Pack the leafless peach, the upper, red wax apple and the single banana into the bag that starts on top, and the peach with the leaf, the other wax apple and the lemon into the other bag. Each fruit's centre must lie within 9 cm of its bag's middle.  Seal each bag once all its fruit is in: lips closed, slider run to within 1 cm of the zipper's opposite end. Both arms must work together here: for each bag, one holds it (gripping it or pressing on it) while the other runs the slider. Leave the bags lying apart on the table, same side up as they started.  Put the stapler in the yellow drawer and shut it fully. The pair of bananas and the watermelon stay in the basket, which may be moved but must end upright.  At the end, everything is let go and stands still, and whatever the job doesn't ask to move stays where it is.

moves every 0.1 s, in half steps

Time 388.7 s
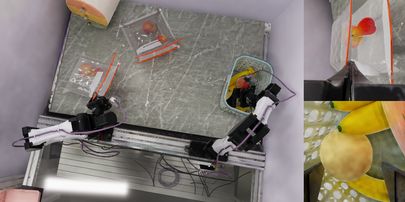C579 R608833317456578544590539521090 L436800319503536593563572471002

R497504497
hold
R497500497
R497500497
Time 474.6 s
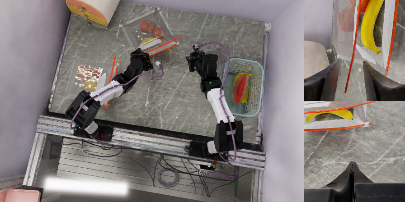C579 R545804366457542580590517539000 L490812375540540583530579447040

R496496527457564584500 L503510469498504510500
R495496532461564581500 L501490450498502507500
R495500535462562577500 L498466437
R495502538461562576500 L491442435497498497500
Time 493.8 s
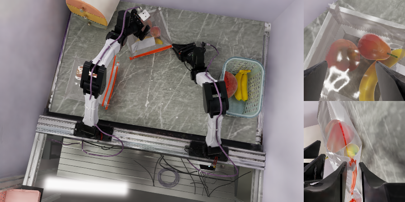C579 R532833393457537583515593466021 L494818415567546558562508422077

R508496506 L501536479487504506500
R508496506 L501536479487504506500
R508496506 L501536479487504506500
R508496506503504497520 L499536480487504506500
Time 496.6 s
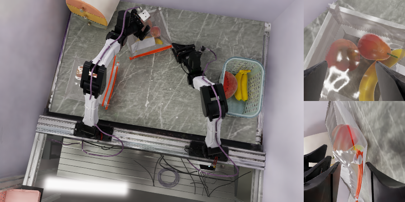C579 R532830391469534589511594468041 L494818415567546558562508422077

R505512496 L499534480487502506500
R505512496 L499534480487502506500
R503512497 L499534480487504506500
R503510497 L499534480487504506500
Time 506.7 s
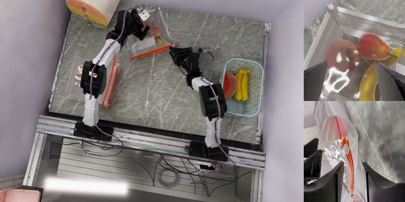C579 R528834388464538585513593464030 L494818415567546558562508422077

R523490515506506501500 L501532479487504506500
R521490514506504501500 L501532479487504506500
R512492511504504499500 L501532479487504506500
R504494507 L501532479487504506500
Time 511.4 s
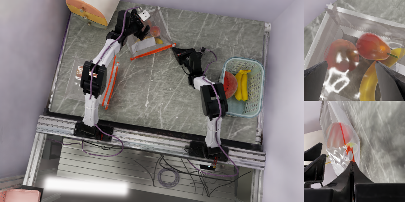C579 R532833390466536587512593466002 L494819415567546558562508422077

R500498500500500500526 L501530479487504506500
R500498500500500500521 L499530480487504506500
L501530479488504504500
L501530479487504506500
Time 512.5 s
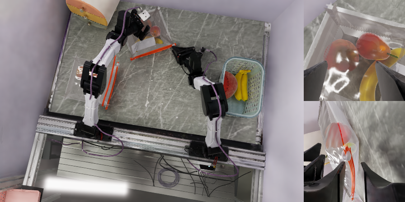C579 R532834389467537587512593465026 L494819415567546558562508422077

R502492509 L501530479487504506500
R501492507 L501530479487504506500
R499492508 L501530479487504506500
R499492508 L501530479487504506500
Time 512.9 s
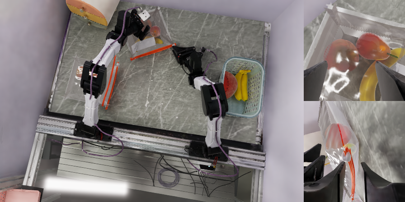C579 R533833390467537587512593465026 L494819415567546558562508422077

R499492508 L501530479487504506500
R501498504 L501530479488504504500
L499530480487504506500
R499506498 L501530479487504506500
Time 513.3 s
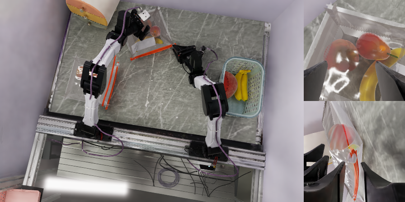C579 R533832391466536587512593466026 L494819415567546558562508422077

R499506498 L501530479487504506500
R499506498 L501530479488504504500
R499506498 L501530479487504506500
R500506500 L501530479487504506500
R500506500 L501530479487504506500
R502506499 L501530479488504504500
R500506500 L501530479488504504500
L499530480487504506500
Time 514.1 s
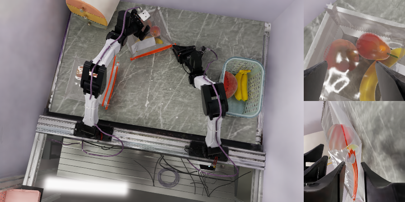C579 R533833391466536587512593466026 L494819415567546558562508422077

L501530479487504506500
L501530479487504506500
L501530479488504504500
L499530480488504504500
R500498500502500499494 L499530480487504506500
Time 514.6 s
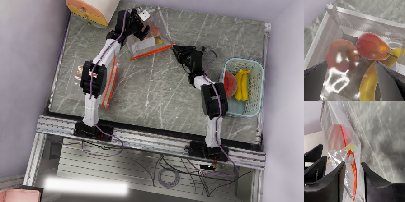C579 R533833391466536587512593466025 L494819415567546558562508422077

R500498500502500499494 L501530479487504506500
R500498500502500499489 L501530479487504506500
R500498500503500500489 L501530479487504506500
R500498500503500500490 L501528479488504504500
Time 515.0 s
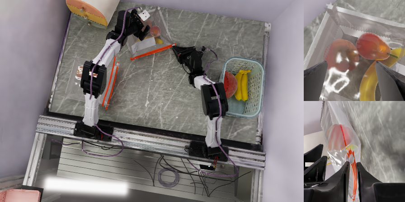C579 R533833391466536587512593466013 L494819415567546558562508422077

R500498500502500499493 L499528480488504504500
R500498500502500499494 L501528479488504504500
R500498500502500499495 L501530479487504506500
R500498500500500500504 L501530479487504506500
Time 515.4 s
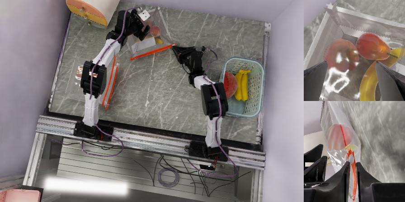C579 R533833391466536587512593466012 L494819415567546558562508422077

L501528479488504504500
L501528479488504504500
L499528480488504504500
L501528479488504504500
L501528479488504504500
L501530479488504504500
L501528479488504504500
L501530479487504506500
L501528479488504504500
L501528479488504504500
L501528479488504504500
L499528480488504504500
L501528479488504504500
R492498496 L501530479487504506500
R488498494 L501528479488504504500
R484498493 L501528479488504504500
R480498491 L501528479488504504500
R474498490 L501528479488504504500
R470498488 L501528479488504504500
R469498487 L501528479488504504500
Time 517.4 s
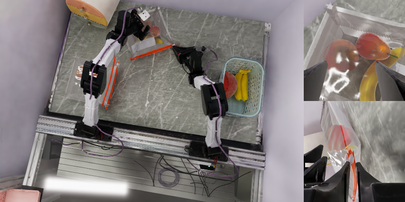C579 R533833391467536587512593466012 L494819415567546558562508422077

R469498487 L501528479488504504500
R467498485 L501528479488504504500
R467498485 L501528479488504504500
R467498485 L501528479488504504500
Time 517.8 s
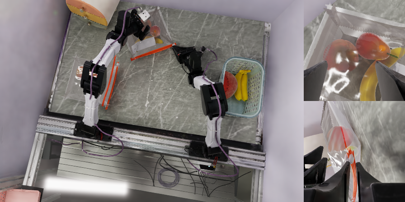C579 R533833391469536588512593466012 L494819415567546558562508422077

R466498484 L501528479488504504500
R466498484 L501528479488504504500
R469498484500494503500 L501528479488504504500
R470498483500492503500 L501528479488504504500
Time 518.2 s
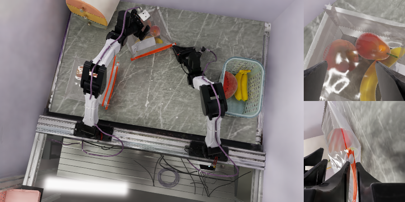C579 R533833392471536589512593466012 L494819415567546558562508422077

R470498483498492504500 L501528479488504504500
R470498483498492504500 L501528479488504504500
R472500484498490504500 L501528479488504504500
R472500484498490504500 L501528479488504504500
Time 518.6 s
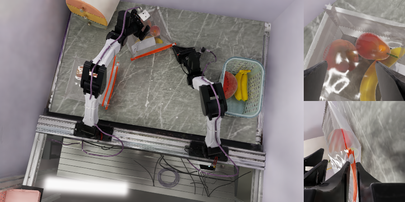C579 R533833391472535589512594467012 L494819415567546558562508422077

R473500486498490504500 L501528479488504504500
R475500485497490503500 L501528479488504504500
R477500488498490501500 L502528477488504504500
R478498489498490501500 L502528477488504504500
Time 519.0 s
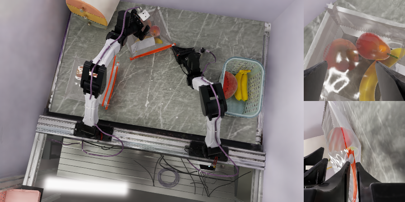C579 R532833391472535589511594466011 L493819416567547558562508422077

R480498491498490501500 L502528477488504504500
R480498491498490501500 L502528477488504504500
R480498491498490501500 L502528477488504504500
R480498491498490501500 L502528477488504504500
R480498491498490501500 L502528477488504504500
R480498491498490501500 L502528477488504504500
R480498491498490501500 L502528477488504504500
R480498491498490501500 L502528477488504504500
R480500491498490501500 L502528477488504504500
R480498491498490501500 L502528477488504504500
R474498490498490501500 L501530479488504504500
R469498487498490501500 L499532483488504504500
R470498488498490501500 L499532483488504504500
R466498487498490501500 L497534484488504504500
R463498486498490501500 L499536486488506504500
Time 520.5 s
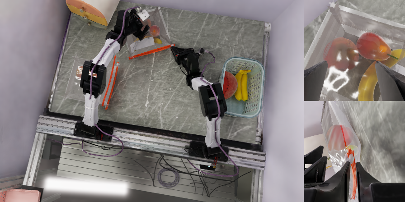C579 R531833390471536589511593466011 L493819416566546559563508423077

R467498488498492501500 L500536484488506504500
R471498490500492500500 L503536482487506503500
R479498494500494500500 L505536481487506503500
R496498501 L506534479487506503500
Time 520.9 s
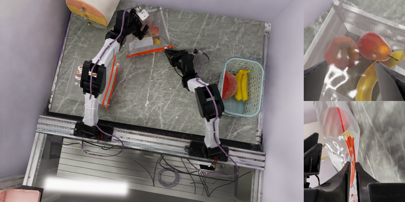C579 R520833386463536585513593466008 L492819416567546559563508422077

R533498515502506499504 L505534481487504506500
R556496527503514497504 L505534481487504506500
R557496528503516497500 L505534481487504506500
R550496526503516497504 L503534482488504504500
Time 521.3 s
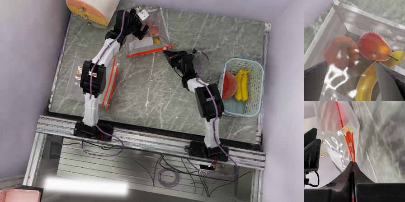C579 R521833386461536585513593466000 L492819416567546558562508422077

R500500500500500500504 L500500500500500500500
R500500500500500500500
hold
R504500502
R500500500500500500526 L500486497496496501500
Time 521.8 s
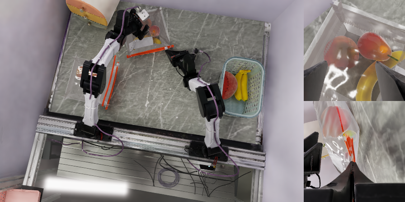C579 R523833386462536585512593466002 L492819416567546558562508422077

R497500500500500500526 L499470496496492501500
R504500492502516499521 L499468493490478503500
R511500486503532497500 L500468487484466503500
R514500486503532497500 L500470482478452505500
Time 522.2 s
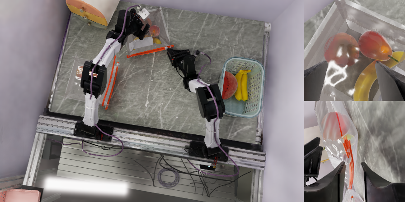C579 R525835385470537588511593465026 L492819416560551562569506428077

R501488492504522499500 L502472477474442506500
R493478501507512502500 L503474475472436507505
R497478503505506503500 L506474472471434506505
R494482499505504503500 L501478473471430503505
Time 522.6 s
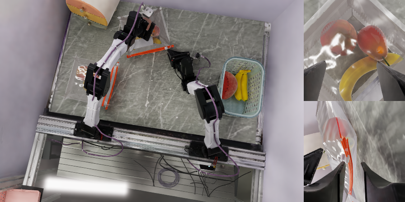C579 R526834385476536590510593465026 L493820412538564567586503449081

R492486499 L492480481471426503500
R490488498 L486478489482444500500
R491494495 L488476494490462498500
R493498495 L489484499499478496500
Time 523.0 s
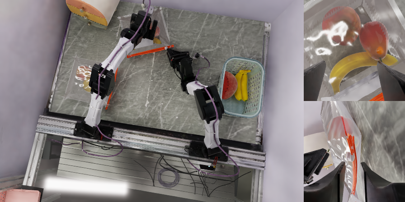C579 R525832385476534591509594467026 L493820410520571567595501470083

L494492502501488494500
L495500504502492496500
L498510504503494497500
L497520503503494497500
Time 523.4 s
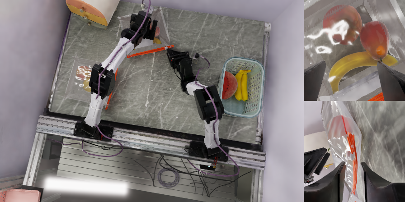C579 R525832385476534591509594467026 L492821410519571568596500472083

L495528504503494497500
L495528504
L495526504
L497526503
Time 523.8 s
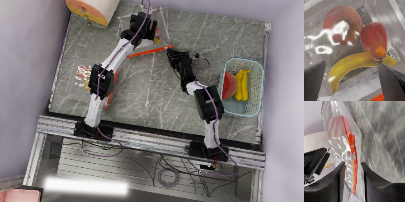C579 R525832385476534591509594467026 L492821410520570569596500472083

L497526503
L497526503
L495528504
L495528504
L495526504
L497526503
L495528504
L495526504
L497526503
L497528503
R495504504 L495530504
R492506506 L497532503
R492506509 L497532503
R487508513 L497534503496496498500
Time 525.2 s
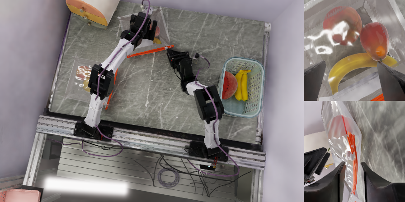C579 R525832385476534591509594467026 L493821410520569569596500472083

R483510517 L495538504496496498500
R483512517 L495538504496496498500
R484512515 L497538503496496498500
R489520512 L496538501496496498500
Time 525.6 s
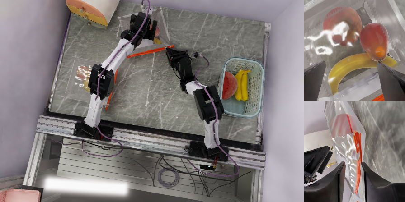C579 R524830386475533591508595468026 L493821410520569570596500473083

R492524512 L496538501494496499500
R492524512 L494538499493496501500
R492524512 L493538498493496501500
R494522508 L493538498493496501500
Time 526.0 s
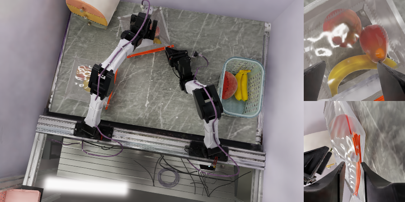C579 R523832387475533591508594468026 L493821410520568571596500473083

R497518503 L493538498493496501500
R501512502 L495538497493496501500
L492538496493496501500
L492538496493496501500
